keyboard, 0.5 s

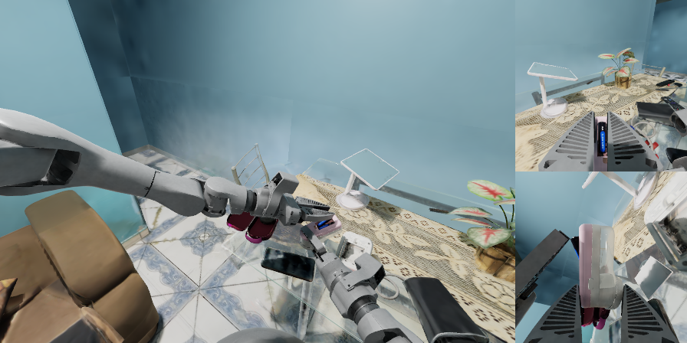R 165 505 455, -23 21 95, 42 90 -10, 73. L 211 414 479, 93 32 20, 20 2 -98, 20. Base. Camera 604, 0 50 87, 100 -1 0

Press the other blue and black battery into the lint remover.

R> x33 L> d14 r2 s1 i1 l5 x20
